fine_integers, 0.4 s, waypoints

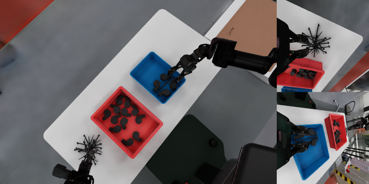R 480 -235 102, 20 67 -71, 95 -30 -1, 26. L 531 381 68, 29 -34 -90, 32 -85 42, 18. Camera 401 112 1098, 16 -16 -97, -75 -66 -2
47966,-23524,10190,-20575,-15067,-8335,2633,53117,38130,6832,26728,5325,3098,1821

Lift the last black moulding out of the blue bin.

48650,-21156,6499,-20646,-14946,-8338,2406,52488,38845,10722,26779,5323,3078,2014
